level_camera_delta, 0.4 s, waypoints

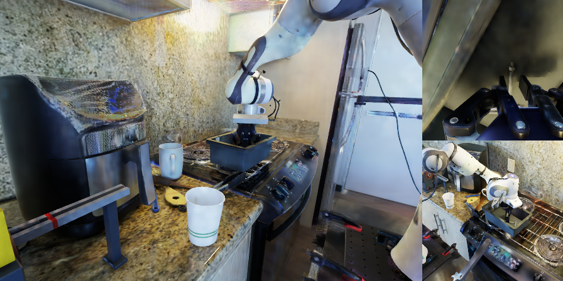R 161 281 882, 1 100 -1, -99 1 13, 23. Camera 319, 1 25 97, 100 -3 0

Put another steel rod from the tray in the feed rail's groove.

R501510510501500501500
